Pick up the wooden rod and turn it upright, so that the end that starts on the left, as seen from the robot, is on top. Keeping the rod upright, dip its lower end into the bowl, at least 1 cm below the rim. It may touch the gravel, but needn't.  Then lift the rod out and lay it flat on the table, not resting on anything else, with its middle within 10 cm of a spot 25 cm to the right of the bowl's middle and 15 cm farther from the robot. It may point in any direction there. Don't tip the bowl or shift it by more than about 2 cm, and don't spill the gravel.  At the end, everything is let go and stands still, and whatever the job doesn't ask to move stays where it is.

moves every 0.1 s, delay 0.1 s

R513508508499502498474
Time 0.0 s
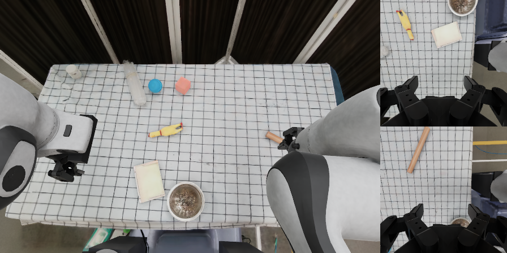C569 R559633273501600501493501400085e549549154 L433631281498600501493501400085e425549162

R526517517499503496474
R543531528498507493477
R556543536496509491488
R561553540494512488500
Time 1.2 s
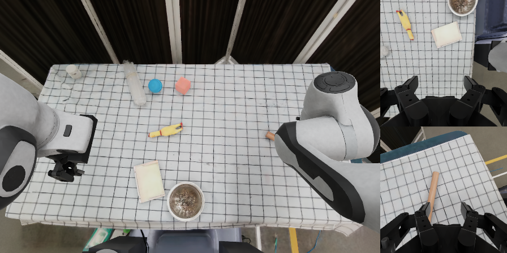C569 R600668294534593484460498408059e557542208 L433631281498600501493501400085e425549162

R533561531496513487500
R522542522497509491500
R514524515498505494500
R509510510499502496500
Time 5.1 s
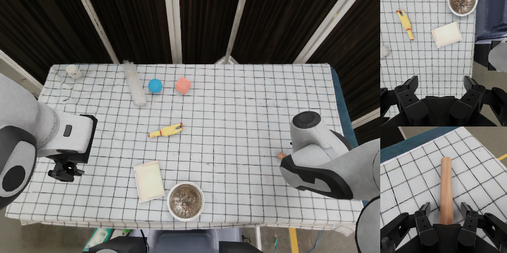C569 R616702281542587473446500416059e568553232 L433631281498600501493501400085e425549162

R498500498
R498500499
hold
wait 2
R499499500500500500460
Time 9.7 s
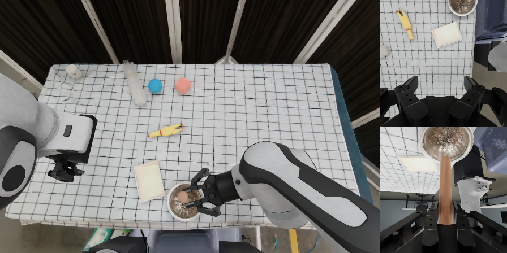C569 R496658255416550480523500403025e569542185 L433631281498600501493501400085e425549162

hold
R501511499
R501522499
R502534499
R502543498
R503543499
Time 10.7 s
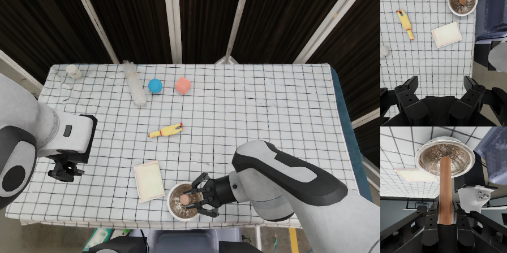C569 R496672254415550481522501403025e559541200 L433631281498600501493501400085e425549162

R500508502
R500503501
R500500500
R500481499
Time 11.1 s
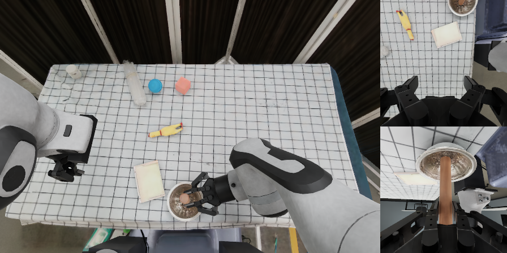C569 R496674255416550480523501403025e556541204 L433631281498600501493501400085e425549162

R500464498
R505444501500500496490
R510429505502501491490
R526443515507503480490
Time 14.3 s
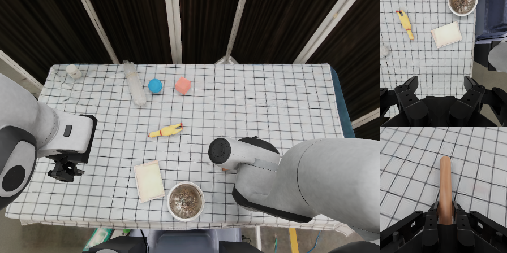C569 R561702292549586511523499403025e554549229 L433631281498600501493501400085e425549162

R497500501
hold
hold
hold
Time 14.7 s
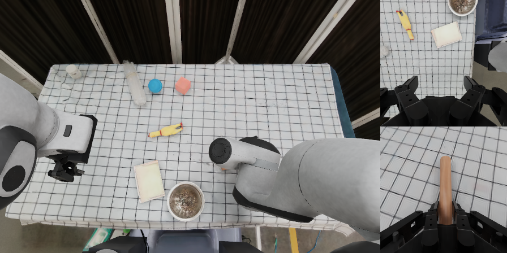C569 R560702292548587512523500403025e554549229 L433631281498600501493501400085e425549162

hold
hold
R501499499500500500540
R501499499500500500540
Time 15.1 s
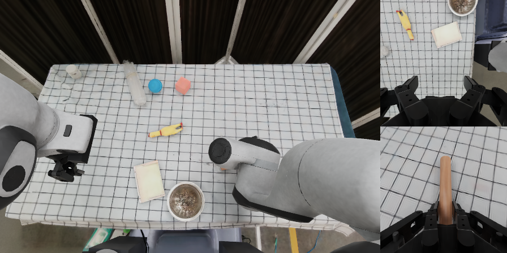C569 R560702292548587512523500403025e554549229 L433631281498600501493501400085e425549162

R501493499500500500540
R501488499500500500538
R501473499500500499528
R501459498500500499519
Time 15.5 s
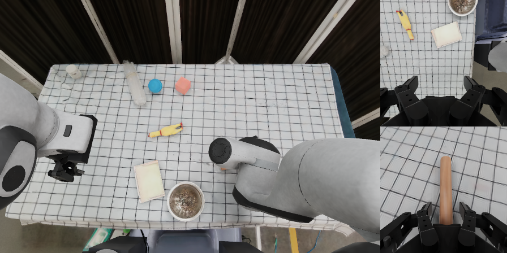C569 R560701293548587512523501403058e554549228 L433631281498600501493501400085e425549162

R502445497500499499509
R504437494
R507441490
R508449487499499497500
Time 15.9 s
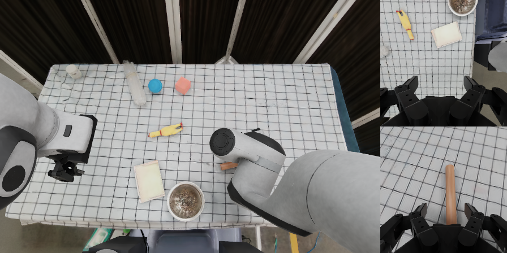C569 R558689296546588512523502403072e551545218 L433631281498600501493501400085e425549162

R508466485498499497500
R506481485498500497500
R505491485497500498500
R504496486497500498500
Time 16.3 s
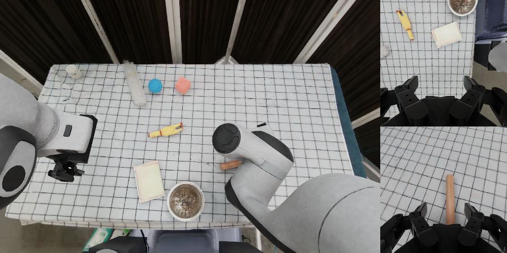C569 R559680295547587514523503403072e549542207 L433631281498600501493501400085e425549162

R503497488497500498500
R503496489497500498500
R502495491
R501495494
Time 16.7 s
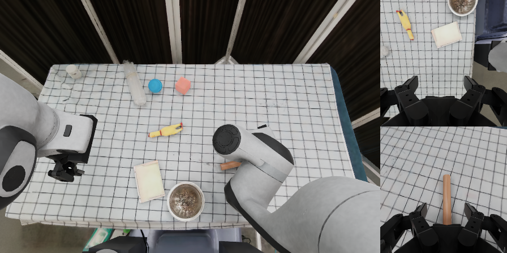C569 R560680293548587512523501403072e549541206 L433631281498600501493501400085e425549162

R500496497
R499498499
hold
hold
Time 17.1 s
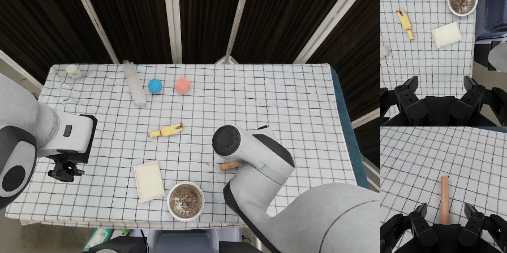C569 R560678292549587512523500403072e548541204 L433631281498600501493501400085e425549162

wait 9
R500502501
R499502501
hold
hold
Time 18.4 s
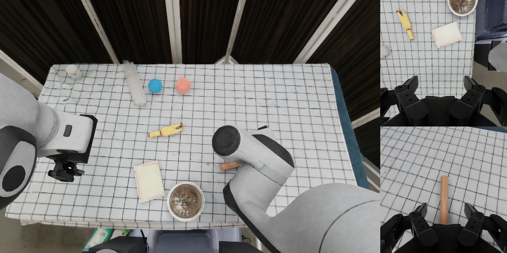C569 R560679292549587511523500403072e548541204 L433631281498600501493501400085e425549162

R499500502
R500499502
R500499502
hold
hold
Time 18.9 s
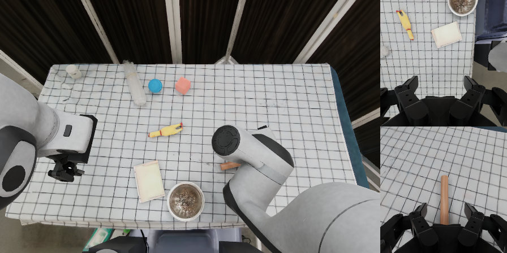C569 R560679292549587511523500403072e548541205 L433631281498600501493501400085e425549162

hold
hold
hold
hold
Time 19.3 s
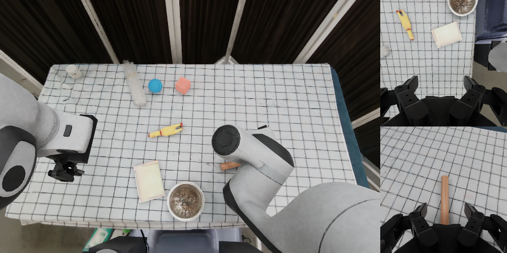C569 R560679292549587511523500403072e548541205 L433631281498600501493501400085e425549162

hold
hold
hold
hold
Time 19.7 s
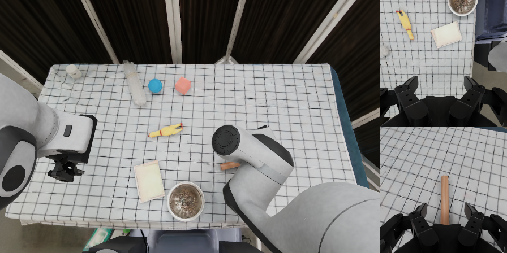C569 R560679292549587511523500403072e548541205 L433631281498600501493501400085e425549162

hold
hold
hold
hold
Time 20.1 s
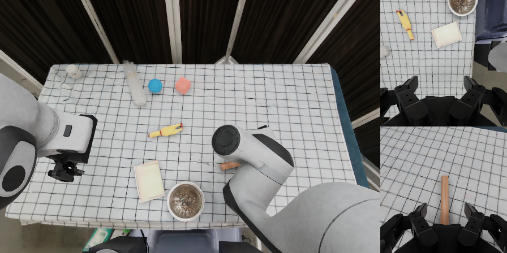C569 R560679292549587511523500403072e548541205 L433631281498600501493501400085e425549162

done
